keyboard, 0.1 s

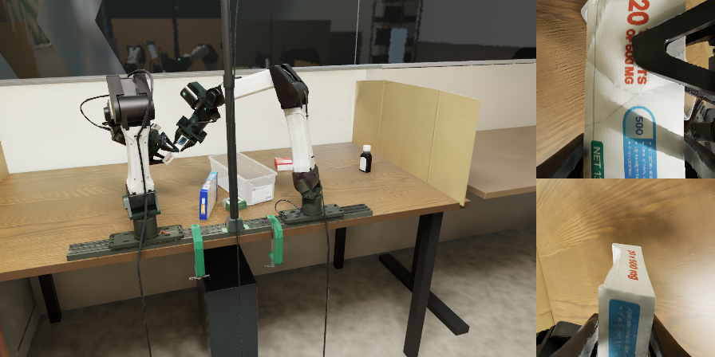R -309 385 1296, -64 74 18, 76 65 2, 28. L -326 402 1243, 71 54 46, 67 -72 -18, 52. Camera 577, 0 36 93, 100 0 0

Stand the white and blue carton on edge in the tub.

R> x2 L> x1
